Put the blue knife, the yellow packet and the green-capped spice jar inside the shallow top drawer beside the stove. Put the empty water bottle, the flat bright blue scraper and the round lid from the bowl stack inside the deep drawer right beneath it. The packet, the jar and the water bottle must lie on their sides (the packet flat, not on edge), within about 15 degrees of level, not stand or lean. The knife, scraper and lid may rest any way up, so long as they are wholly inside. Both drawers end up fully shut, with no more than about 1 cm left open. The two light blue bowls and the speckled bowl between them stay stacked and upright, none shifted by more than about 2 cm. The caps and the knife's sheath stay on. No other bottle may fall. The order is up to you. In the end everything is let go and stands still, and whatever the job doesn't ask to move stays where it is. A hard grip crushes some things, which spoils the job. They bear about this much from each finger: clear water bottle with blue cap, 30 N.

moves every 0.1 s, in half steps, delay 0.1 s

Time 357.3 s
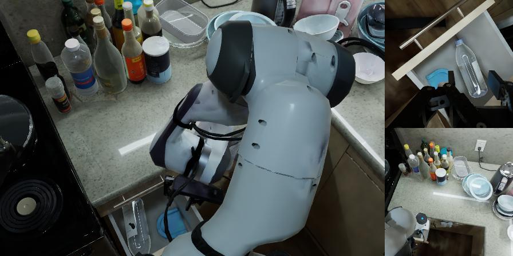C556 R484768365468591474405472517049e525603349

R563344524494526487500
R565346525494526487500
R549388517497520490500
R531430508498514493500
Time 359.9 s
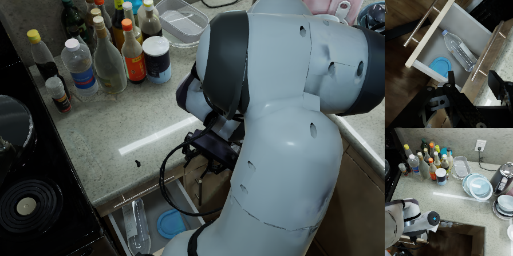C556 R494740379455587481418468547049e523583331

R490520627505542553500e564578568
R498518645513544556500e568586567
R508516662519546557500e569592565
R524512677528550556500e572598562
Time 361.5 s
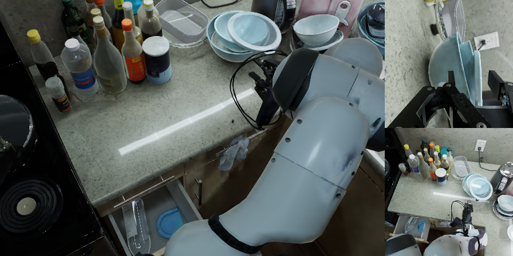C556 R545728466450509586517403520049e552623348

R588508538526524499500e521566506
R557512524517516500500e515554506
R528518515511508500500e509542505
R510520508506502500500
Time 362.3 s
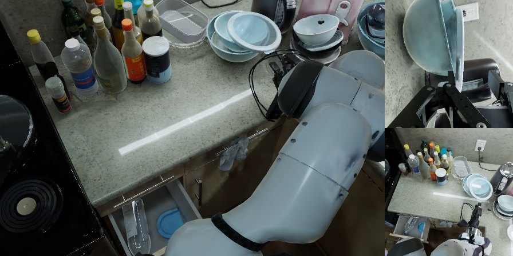C556 R560726472463498593517402505049e556630348

R496520499
R496516499
R500508500
hold
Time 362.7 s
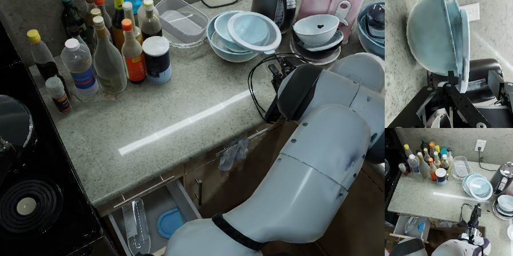C556 R560729472463497593518402504049e556633349

R500496500
R500494500
R496496499
R496498499
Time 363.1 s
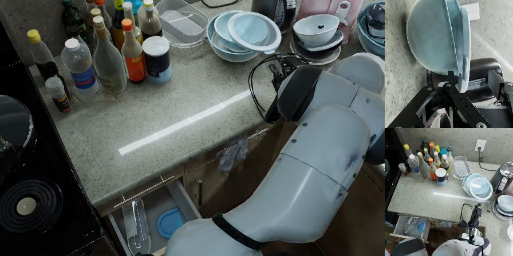C556 R560729472463496593518402503049e556634349

R497498497
R497498497
R497498497
R497498497
R497498497
R485496518497506501500
R476494536496510500500
R472492545496512500500
R472494549496514500500
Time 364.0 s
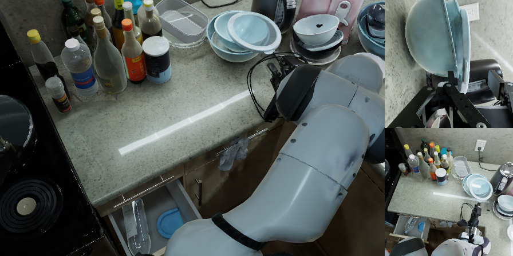C556 R558729474463496593518402503049e555633349

R478496547496514499500
R487498540496516499500
R495502535496514499500
R499502530496514499500
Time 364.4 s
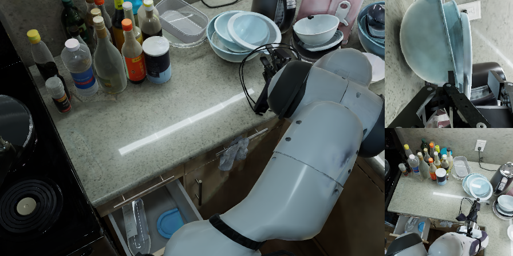C556 R554727479466497594519402504049e552633351

R503502525498512499500
R501502524499510497500
R500504523499508497500
R499504525498508499500
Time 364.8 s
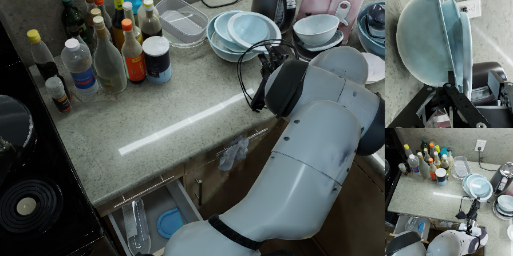C556 R552727482468498595519402504049e551633352

R501506524498508499500
R503508520498508499500
R504510517498508499500
R507510516498508499500
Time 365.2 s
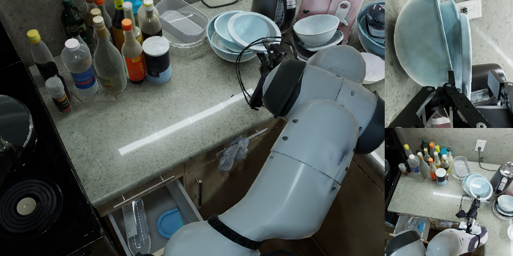C556 R551726483468498595518402504049e550633352

R508510514498508499500
R508510514498508499460
R505510510500506500460
R503508508500504500460
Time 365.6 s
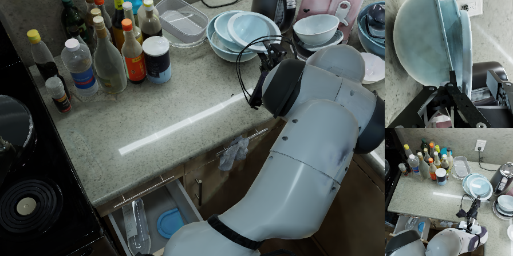C556 R552726484470499595518402504041e550633352

R502508505500502500465
R503506503500502500475
R502502501500500500485
R502500501500500500488
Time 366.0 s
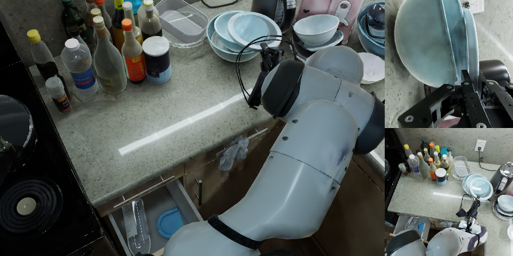C556 R552727485472499596518402504013e550634353

R500498500500500500488
R501498498500500500488
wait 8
R503484493
R505468487
R509448465
R512430442496498499490
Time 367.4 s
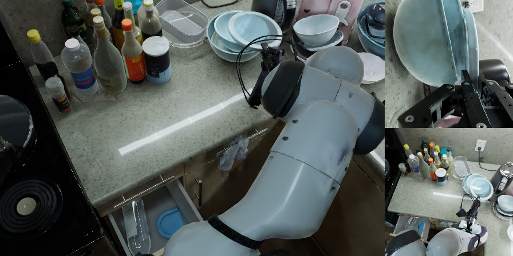C556 R553727485472499596518402504013e550633352

R498426418490494494490
R483428399483488489490
R469438392479484488490
R459446385473482485490
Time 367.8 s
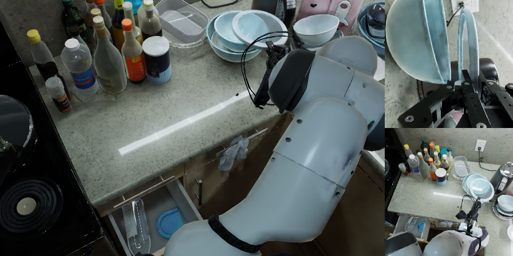C556 R554719478471503596515401508013e551622349

R454452379470480484490
R452458379468480483490
R453456377468480483490
R455456378467480485490
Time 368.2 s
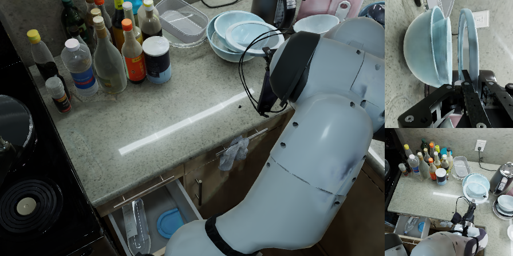C556 R549715466465517592505402520013e548607343

R456456380467482485490
R456456380467482485490
R454456379465482484490
R454458381467482485490
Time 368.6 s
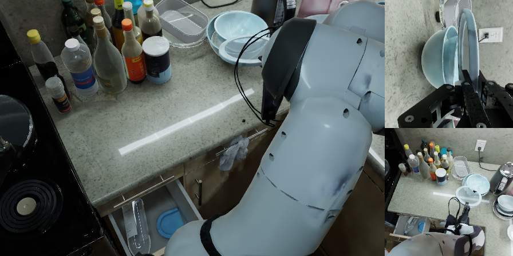C556 R545711452459533585494406534013e542594335

R454458381465482484490
R454460379465482484490
R457462385467484485490
R455464384467484485490
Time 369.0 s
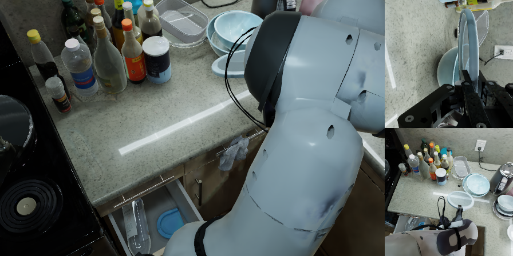C556 R539707439456549575481413546013e534583327

R451470382465484484490
R456474393466486487490
R451480393467484485490
R449486393465484484490
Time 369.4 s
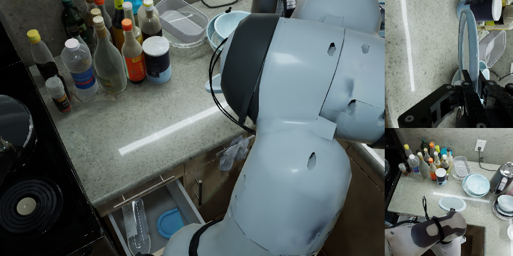C556 R534704428455562564471422555013e527577319

R456490404469486486490
R451496404467486485490
R448502403465484484490
R454504414469486486490
